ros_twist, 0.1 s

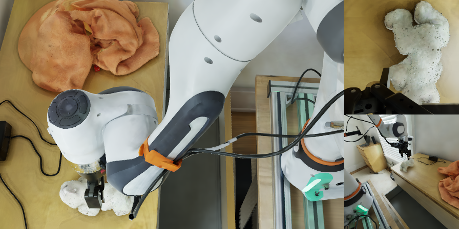R 492 120 111, -2 0 -100, -6 100 0, 88. Camera 308 432 1033, 4 -48 -88, -100 -9 0

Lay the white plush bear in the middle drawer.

twist: {linear: {x: -0.002, y: 0.002, z: -0.044}, angular: {x: 0.00, y: 0.00, z: 0.00}}
gripper: {position: 0.088}
